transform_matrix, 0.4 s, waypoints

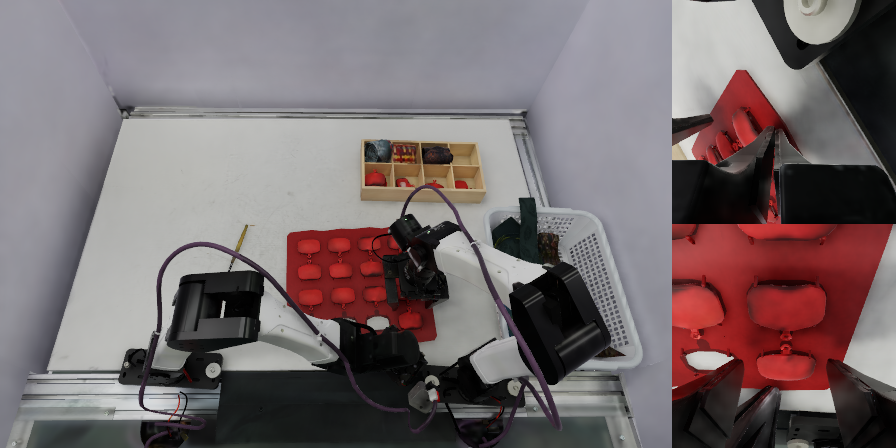R 162 -182 34, 9 4 -100, 13 -99 -2, 65. L 83 -175 17, 24 -67 -71, -58 48 -65, 0. Camera -184 -25 944, 51 1 -86, 5 -100 1
right matrix: 0.988 0.129 0.087 0.162 0.127 -0.991 0.035 -0.182 0.091 -0.024 -0.996 0.034; gripper: 0.065
left matrix: -0.777 -0.582 0.242 0.083 -0.569 0.483 -0.666 -0.175 0.270 -0.655 -0.706 0.017; gripper: 0.000

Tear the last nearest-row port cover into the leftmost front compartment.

right matrix: 0.991 0.117 -0.064 0.137 0.115 -0.993 -0.039 -0.189 -0.068 0.032 -0.997 0.004; gripper: 0.064
left matrix: -0.779 -0.580 0.236 0.082 -0.585 0.537 -0.608 -0.156 0.226 -0.612 -0.758 -0.006
